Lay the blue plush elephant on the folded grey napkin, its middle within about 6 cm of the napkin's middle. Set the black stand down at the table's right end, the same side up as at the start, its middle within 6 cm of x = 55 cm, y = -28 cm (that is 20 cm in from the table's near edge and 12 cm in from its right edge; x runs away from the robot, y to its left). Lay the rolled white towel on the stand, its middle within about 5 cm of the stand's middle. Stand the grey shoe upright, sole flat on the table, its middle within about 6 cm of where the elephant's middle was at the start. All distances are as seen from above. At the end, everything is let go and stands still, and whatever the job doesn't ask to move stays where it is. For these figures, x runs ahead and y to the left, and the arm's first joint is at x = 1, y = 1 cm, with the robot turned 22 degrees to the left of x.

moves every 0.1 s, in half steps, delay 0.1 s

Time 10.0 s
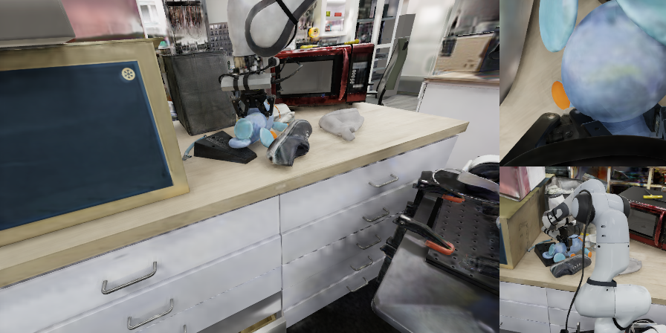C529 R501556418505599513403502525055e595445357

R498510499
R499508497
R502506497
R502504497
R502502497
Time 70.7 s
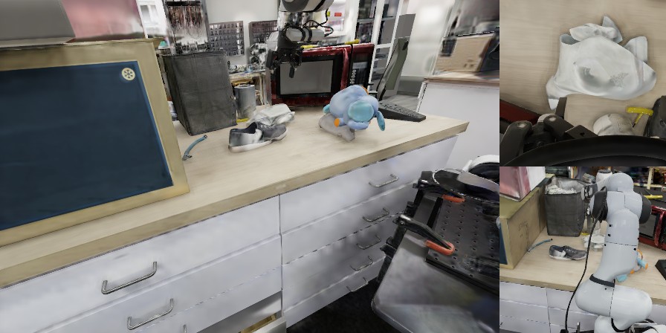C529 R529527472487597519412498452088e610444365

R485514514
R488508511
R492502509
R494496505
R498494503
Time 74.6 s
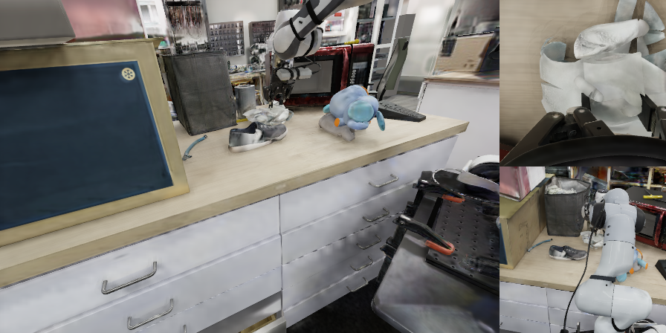C529 R523556481487597520410497457048e602461377

R499520497499500502460
R502520497499500502460
R502518497
R502518497
R502518497
R502518497
R501496496
R501474496
R501448496
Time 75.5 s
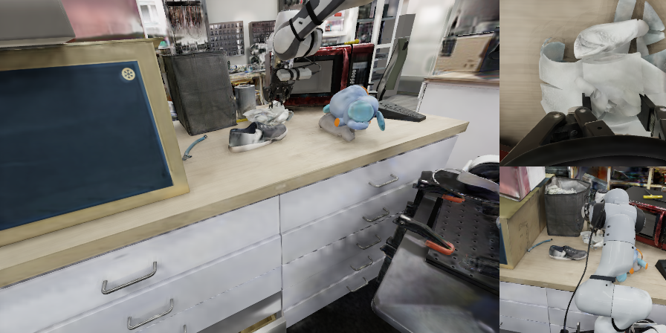C529 R523556481487597520410497457047e602461377

R502422497
R503388495
R503360492
R506336487
R510324482
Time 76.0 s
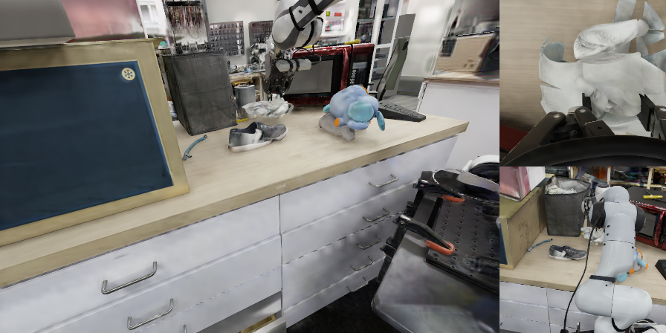C529 R523546483487597521410498457047e603458375

R519322476
R527326475
R537332472494496501490
R542336471494494501490
R547348471496494502490
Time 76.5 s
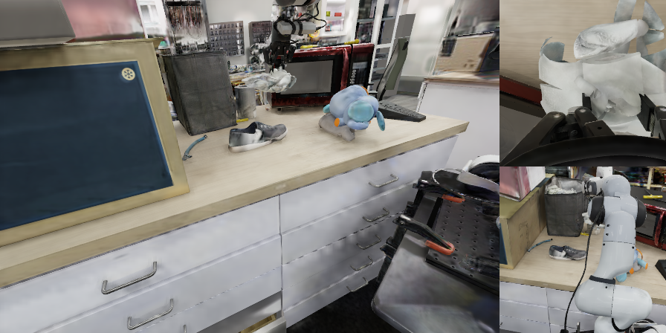C529 R526518482489597522409498459047e605451370

R545358473495494504490
R536398476495494504490
R522434479495494504490
R513464482495492504490
R507478483496492502490
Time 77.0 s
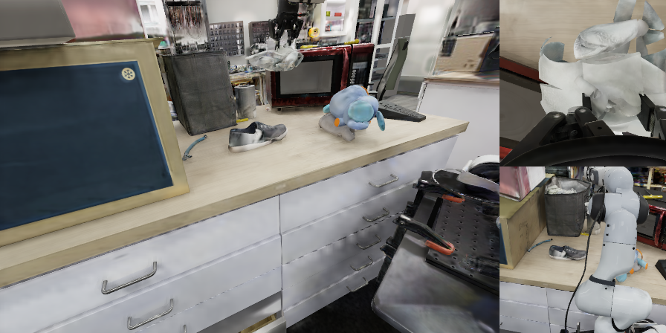C529 R532500480488597522408498460047e608446367

R506480485496492502490
R506480485496494502490
R507478486496494502490
R508480488
R506484492
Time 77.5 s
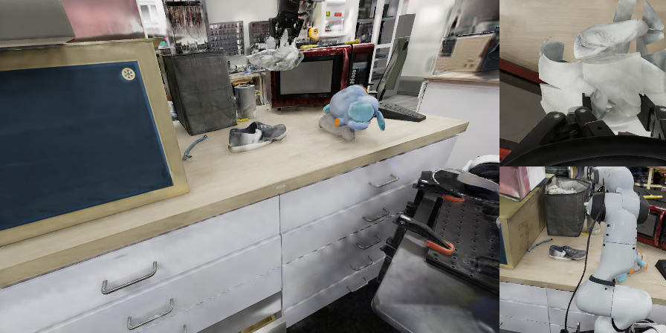C529 R532499479487597520410497457047e608446366

R501492496
R498500496
R496504499
R497506501
R499506502
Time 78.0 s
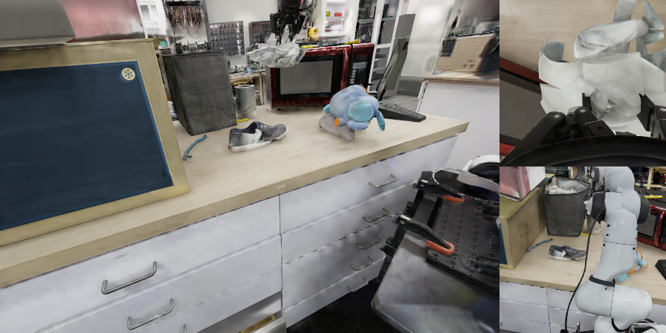C529 R532497478487597519410496456047e609445366

R501506503
R501506503
R501504503
R498502503
R498502503
R498500503
R523492502499510502490
R550482498497520501490
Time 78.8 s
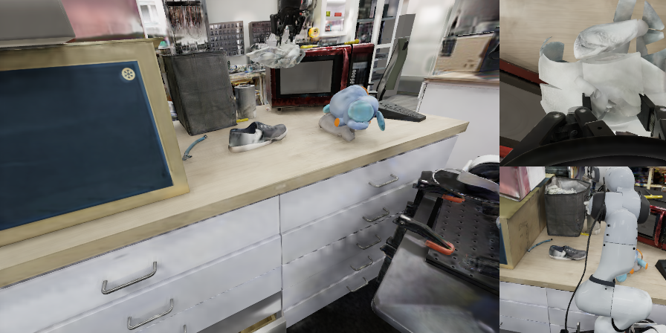C529 R533497478487597519410496457047e609445366

R577472495494530501490
R595464486494534501490
R604460477493536500490
R583466472494528498490
R582474469494528498490
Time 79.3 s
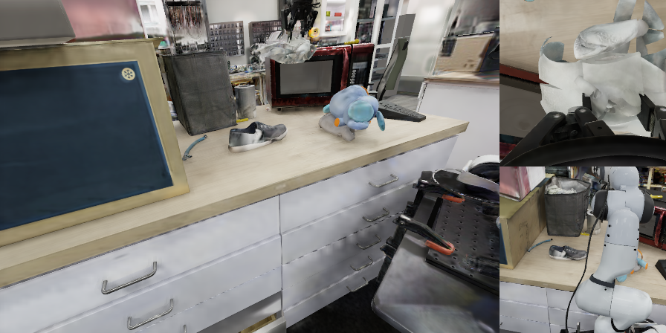C529 R545493480489598519404495471047e613442364

R585480469493530500490
R596484469493532500490
R579486474494526501490
R583486472494528501490
R584488470494530501490
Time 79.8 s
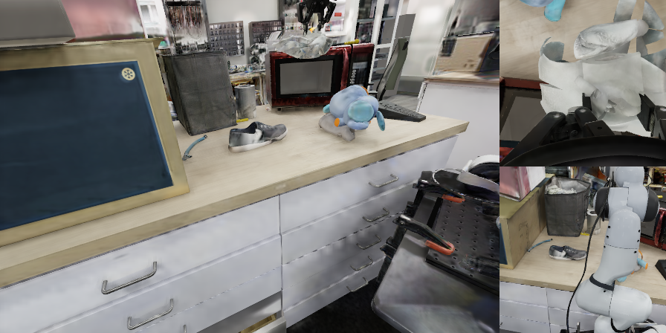C529 R560490478492598517401494486047e618437359

R595490468493534500490
R578490471494528501490
R581492471494528501490
R584492470494528501490
R594494470494532501490
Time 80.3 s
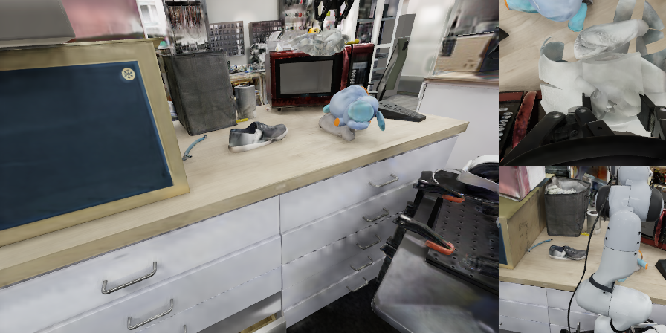C529 R575490477494599516400494503047e622433354

R575492472494526501490
R578492471494526501490
R581492471494528501490
R590494472494530501490
R571494474496526502490
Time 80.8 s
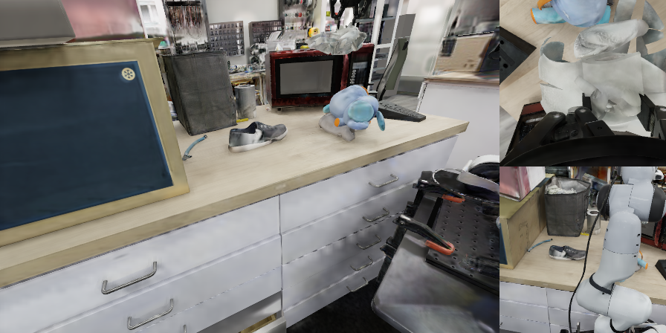C529 R590490475497599513402495518047e626431350

R574492474496526502490
R578492471495528504490
R588492471495530504490
R571492474496526502490
R573492475496526502490
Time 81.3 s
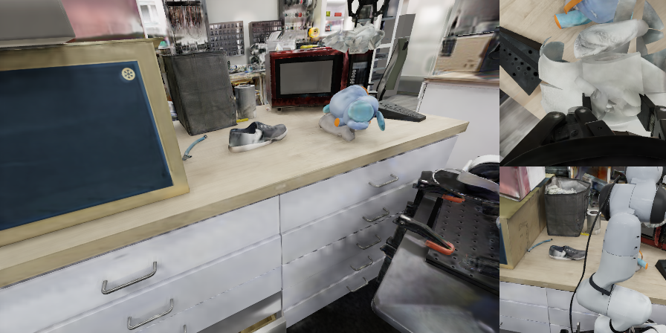C529 R606490473499599511406495533047e629429347

R574492474493528503490
R584492473493530503490
R568492476496526502490
R571492478496526502490
R573492475496528502490
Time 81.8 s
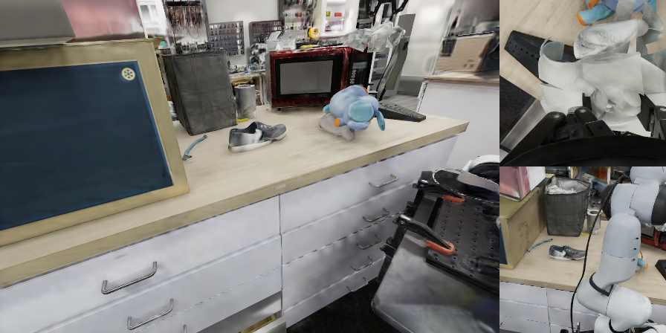C529 R621490472500600509412496547047e632428346

R583494475495532504490
R566494478495526504490
R566504478495530504490
R568512479495534504490
R568518479493536503490
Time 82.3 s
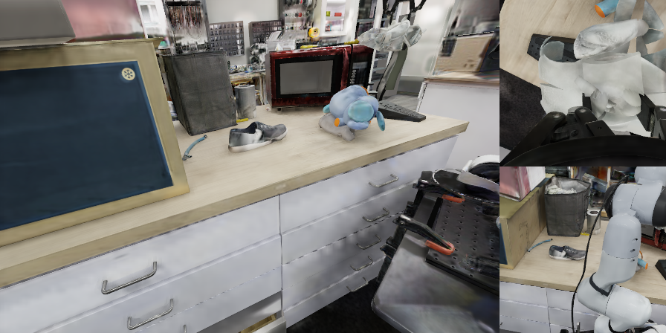C529 R635491470501600506420497560047e634428345

R565538479493534503490
R556554483496532502490
R550570488496530502490
R532582496499526502490
R519590501499524502490
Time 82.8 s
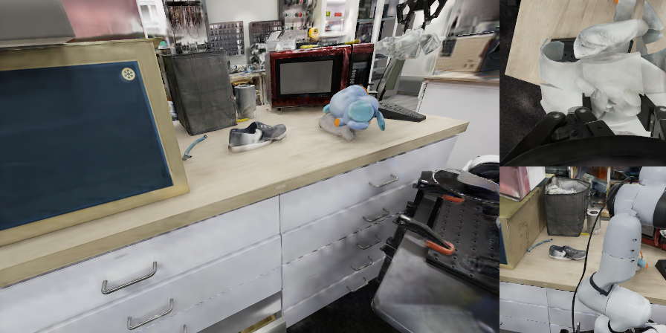C529 R647500466501600501433500574047e636428345

R508596506502524501490
R503572507502518501490
R500572507502518501490
R500574507502518501490
R500574507502518501490
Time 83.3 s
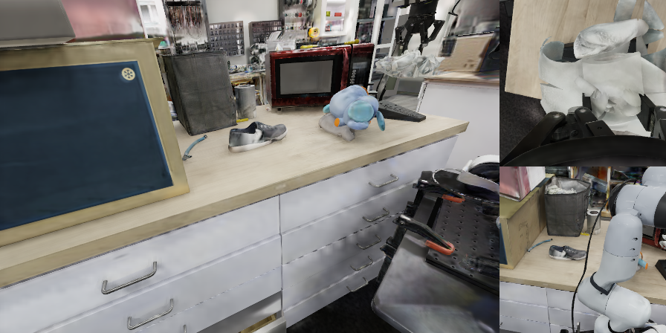C529 R649516465501600498441502581047e637429348

R500576507503516499490
R500574507503516499490
R499568509504512501490
R499564509504508501490
R499560509504506501490
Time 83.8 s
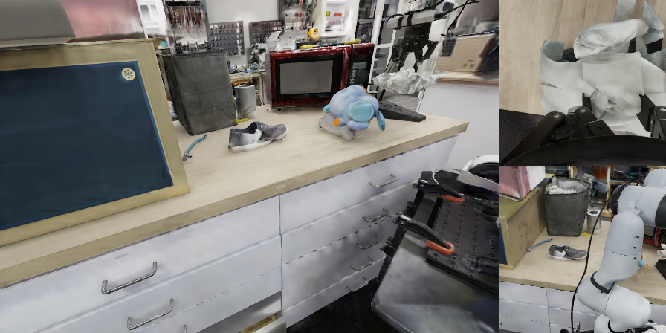C529 R649531465500600497446502584047e636431351

R500560507504506501490
R499560509504506501490
R500560510504504501490
R500550510
R500540510
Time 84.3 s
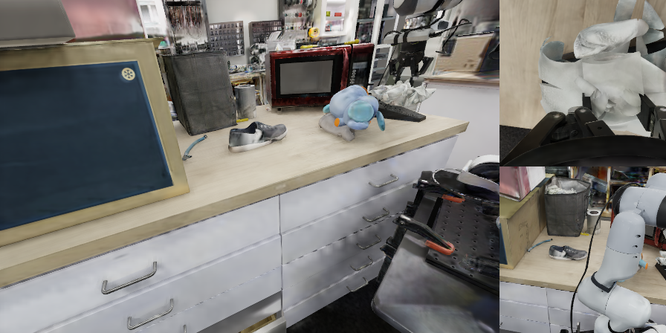C529 R649543465500600498447502585047e636433355

R500522510
R502514508
R502514508503502499540
R502514508503502499540
R502512508503502499540
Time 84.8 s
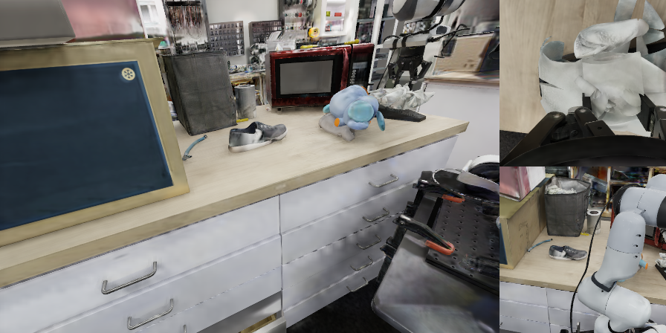C529 R649545465500600498448502585051e636433356

R500512510503502499532
R499508509503502499523
R498504506503502499513
R498500503
R499496502
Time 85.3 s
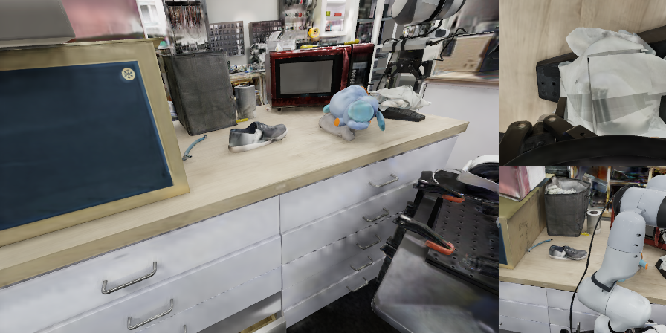C529 R650547466500600499448501586088e636434357

R500496500
R498496499
R498496499
R498496499
R500496500
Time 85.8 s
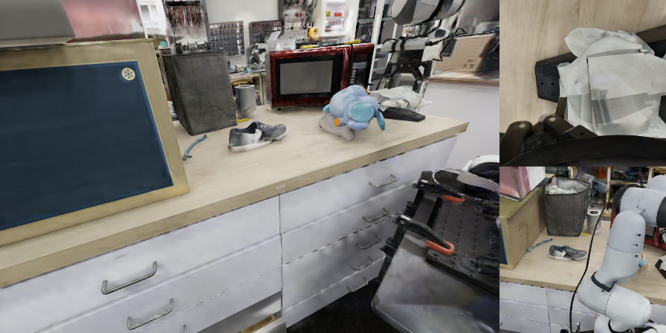C529 R649547466500600499448501586088e636434357

R500496500
R500470500
R500442500
R499398497
R500362493
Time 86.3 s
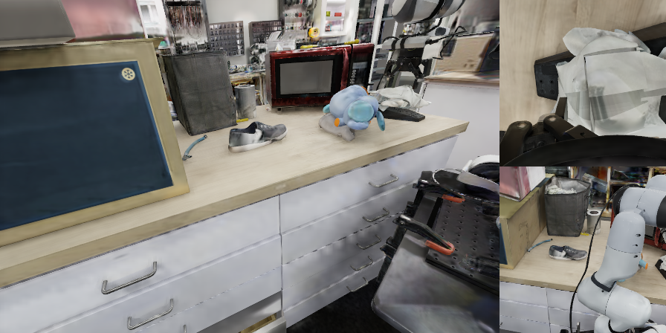C529 R649544467500600501449499586088e636433356

R501348488
R505350486
R506398485495498497500
R509446487493498495500
R509484487492498494500
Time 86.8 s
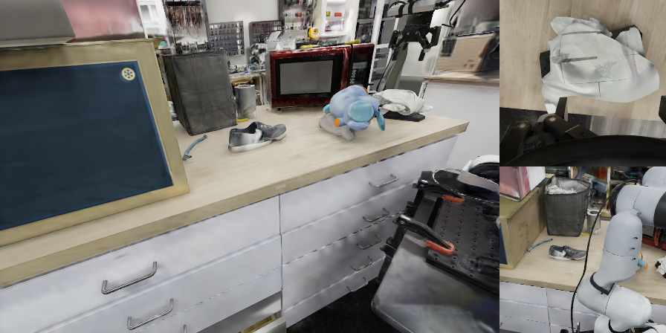C529 R648520468498600503449496586088e636429348

R511500488490498493500
R512502489492500494500
R513502492492500494500
R511500495493500495500
R507500500
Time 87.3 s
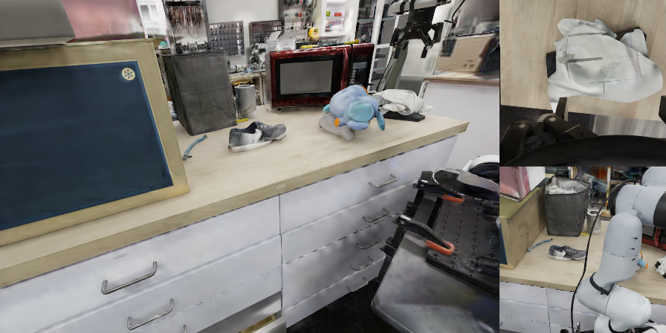C529 R649519466499600501449499586088e636429348

R505500503
R502500504
hold
hold
hold
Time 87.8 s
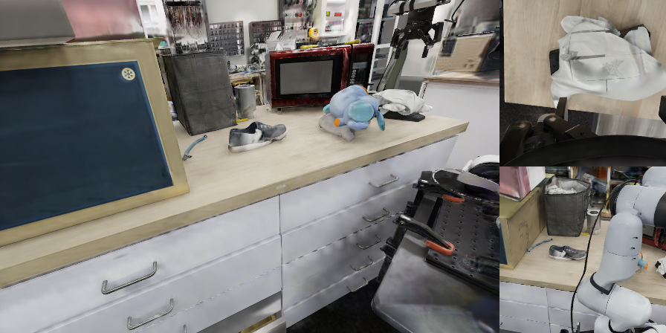C529 R649519466500600499449501586088e636430349

hold
hold
hold
hold
hold
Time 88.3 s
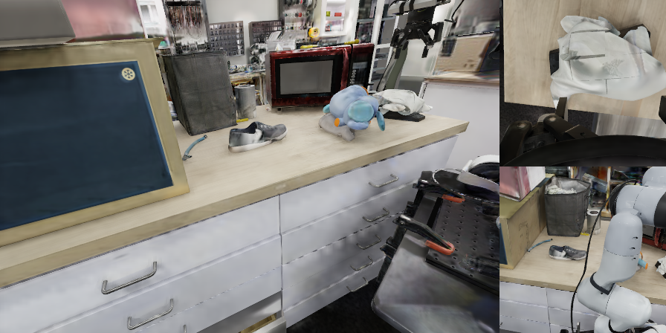C529 R649519467500600499449501586088e636430349

hold
hold
hold
hold
hold
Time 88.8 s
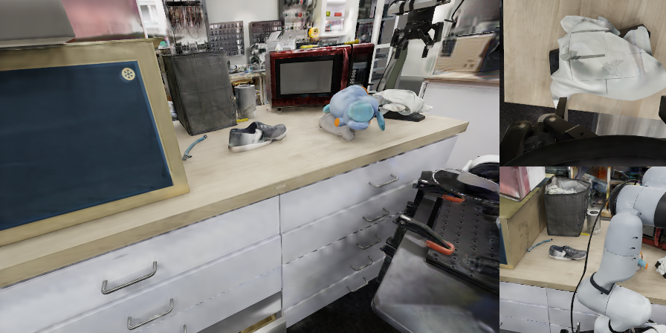C529 R649519467500600499449501586088e636430349

hold
hold
hold
hold
hold
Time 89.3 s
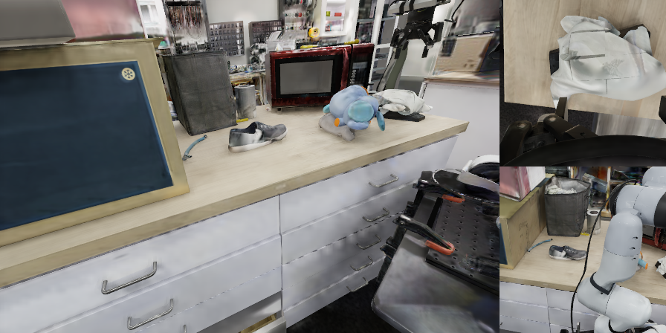C529 R649519467500600499449501586088e636430349

done
